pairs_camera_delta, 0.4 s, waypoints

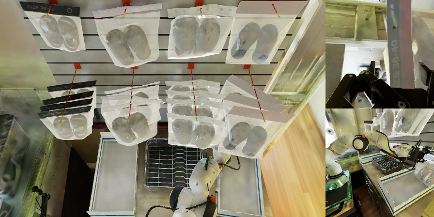R 487 79 1544, 81 -36 46, -9 70 70, 69. Camera 1504, 0 -59 -80

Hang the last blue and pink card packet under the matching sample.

position x=-2 y=-1 z=+3 rotation rx=-0.4 ry=+0.0 rz=-0.4 grip=-1
